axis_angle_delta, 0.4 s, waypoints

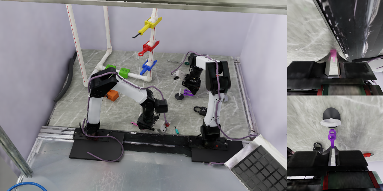R 311 -235 67, 3 18 -98, 99 -15 0, 10. L 79 43 14, -1 -1 -100, -92 40 0, 19. Camera -740 -45 1165, 67 7 -74, 9 -100 -1

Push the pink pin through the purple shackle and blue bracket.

right position: 0.0 0.0 0.0; gripper: 0.0
left position: 0.1 -0.2 3.8; rotation: -0.99 0.03 -0.15 0.8; gripper: 0.0
